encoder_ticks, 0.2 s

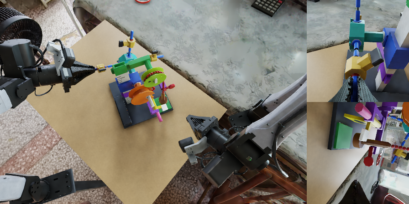R joints 114 87 43 -50 63 2, 52 -143 113, 83 33 -45, 40 19 89, 0. L joints -25 87 53 -3 54 30, 282 113 192, 6 -93 -36, -100 -8 4, 8. Camera -83 15 709, 36 -10 -93, -32 -95 -2
3344,3040,2540,1484,2768,2076,0,1760,3039,2647,2011,2664,2390,8

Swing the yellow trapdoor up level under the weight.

3376,3115,2532,1577,2831,2102,0,1736,3032,2736,1941,2640,2369,5
